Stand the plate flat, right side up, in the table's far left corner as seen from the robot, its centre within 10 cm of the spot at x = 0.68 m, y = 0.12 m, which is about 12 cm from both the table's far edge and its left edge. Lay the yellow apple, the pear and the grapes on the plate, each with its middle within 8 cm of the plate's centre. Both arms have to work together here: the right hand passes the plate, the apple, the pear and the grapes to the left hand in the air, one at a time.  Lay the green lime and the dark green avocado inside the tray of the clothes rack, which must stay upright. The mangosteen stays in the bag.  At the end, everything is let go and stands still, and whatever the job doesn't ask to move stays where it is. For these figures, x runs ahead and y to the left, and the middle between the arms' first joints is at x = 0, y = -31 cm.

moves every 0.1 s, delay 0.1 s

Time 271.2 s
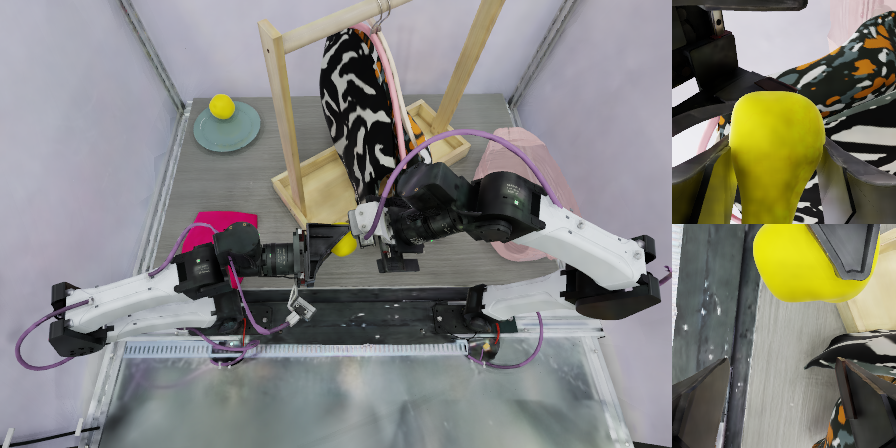C562 R520652320431572506486478596076 L503649324599509511490598515049

R535493504498508497500 L480526516484490501490
R536495506498511498500 L479522518484489498490
R535498507498513498500 L478520521483487497490
R537501511497517499500 L473519527481483495490
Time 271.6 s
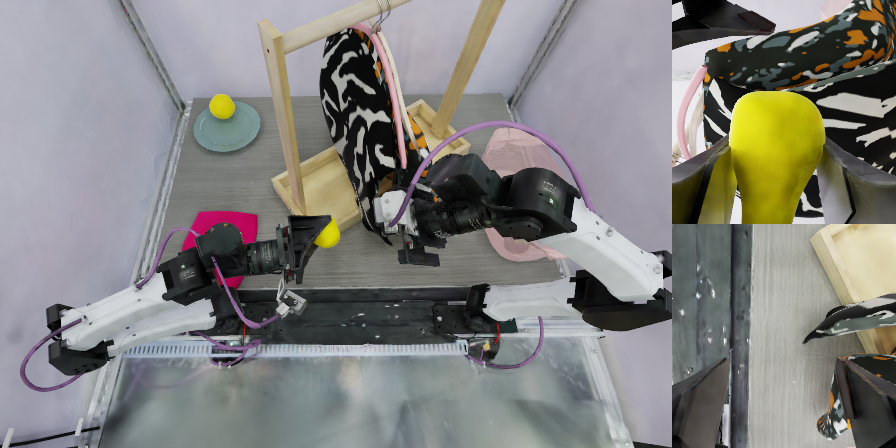C562 R530650324432572514496478598076 L495650329597506522494600502049

R539504512497519498500 L472516527479482492490
R537510512496519497500 L473518528479482491490
R534514512496519496500 L473520530478481491490
R533516514496520496500 L473519531478481490490
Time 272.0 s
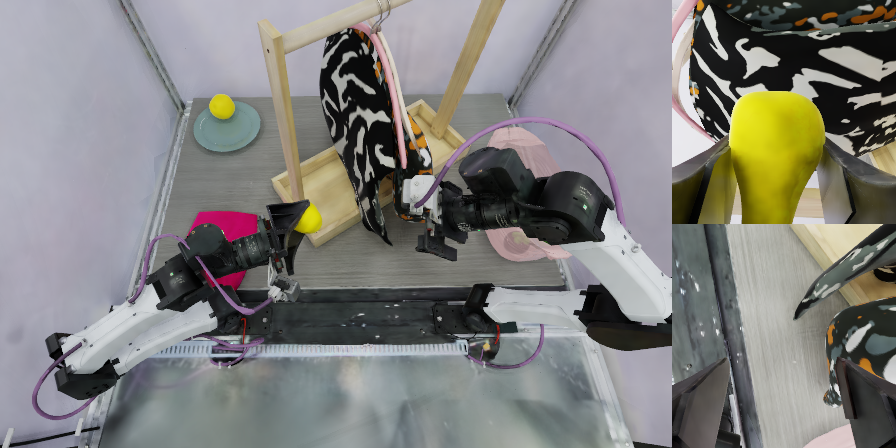C562 R540649329434570527517479596076 L485650337592499539506599488049

R531515515497519497500 L473518530479481489490
R531513515497519497510 L473518530479481489490
R529512516497519497510 L473518530480481488490
R527511515496518497507 L473517531480481487490
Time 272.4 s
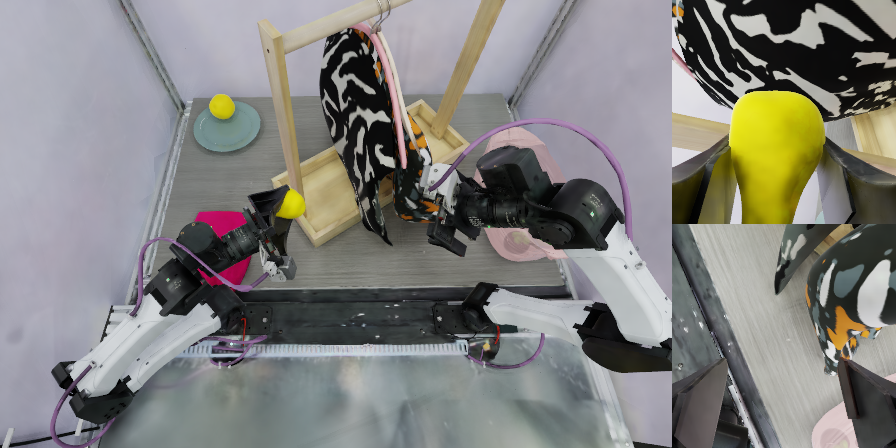C562 R549652334441570540537479590085 L476651346582497557521595475049

R527512515496518498500 L472516531481481486490
R527513516496518498500 L472516532482482485490
R527513515496518498500 L473516533482482484490
R525510516497517499500 L475517535482483484490
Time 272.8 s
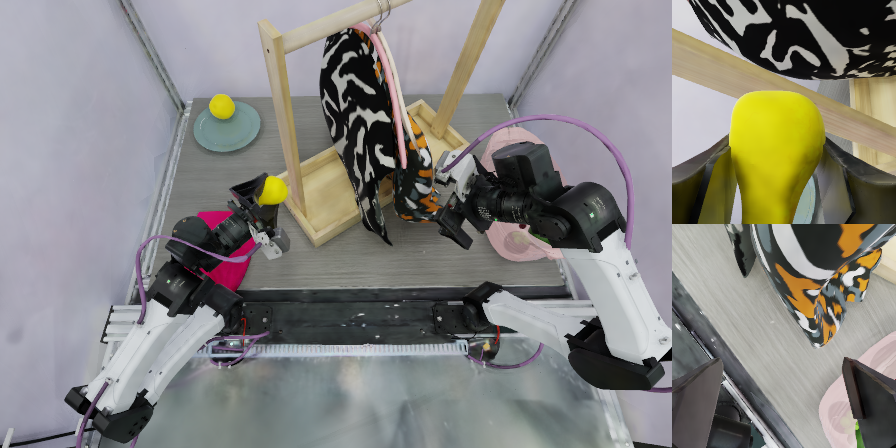C562 R559655341453572551557480580086 L465652355566497575539586469049

R524509517497516499500 L476517536482484483490
R524509518498515500500 L476516538483485483490
R523508519498514500500 L475512539485485482490
R514506515499509500500 L484506528490490485490
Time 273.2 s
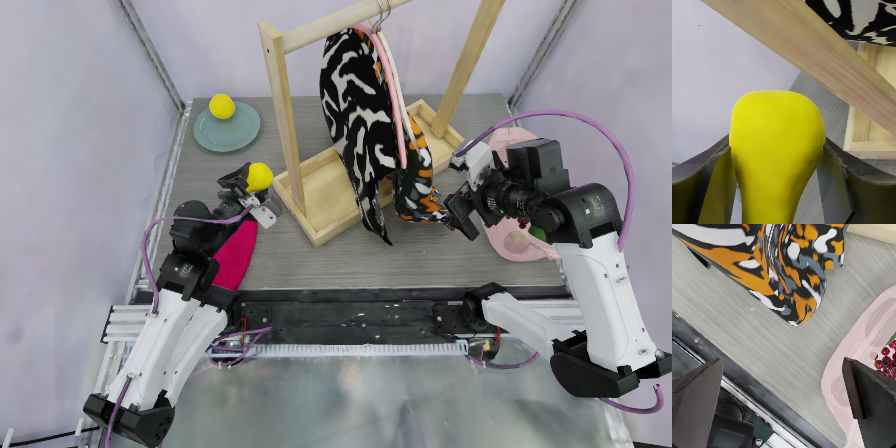C562 R568658346466574558573482566086 L456658367550504586557574463049

R513506515499507500500 L485501527493491485490
R514507516499508500500 L484496529495491485490
R515507516498508500500 L483494529496491486490
R517507517498509500500 L481497534495490486490
